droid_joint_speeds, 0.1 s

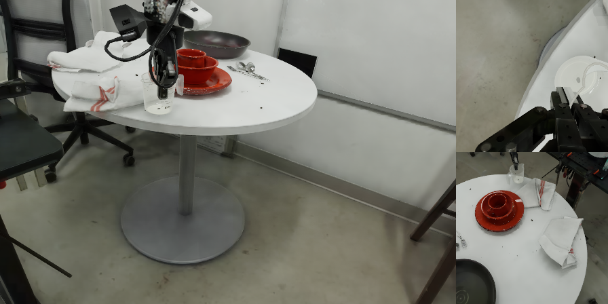R joints -35 29 4 -131 10 159 -15, 448 -250 70, 3 11 -99, 43 89 11, 4. Camera 10 -765 342, 69 49 -53, 63 -77 11

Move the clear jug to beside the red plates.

[0.02, -0.01, -0.01, 0.00, 0.07, -0.02, -0.05, 1.00]
